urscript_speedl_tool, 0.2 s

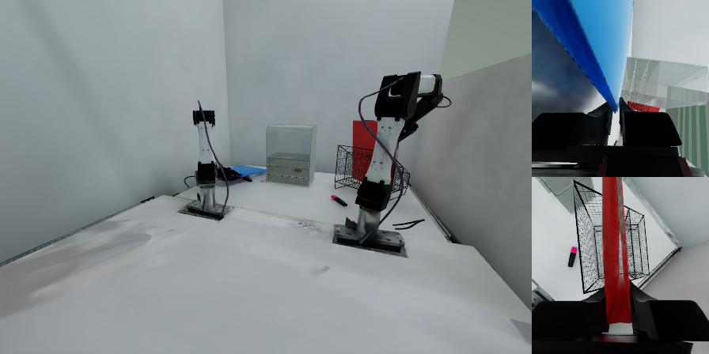R 557 120 940, -27 66 70, 88 -14 46, 22. L -154 354 1187, 68 26 69, 18 -97 19, 9. Camera 399, 0 29 96, 100 0 0

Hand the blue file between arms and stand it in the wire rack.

speedl(in_tool([-0.002, -0.002, -0.001, 0.00, 0.00, 0.00]), a=5) # right
rq_move(194) # right
speedl(in_tool([-0.001, 0.007, -0.002, -0.03, 0.00, 0.03]), a=5) # left
rq_move(255) # left
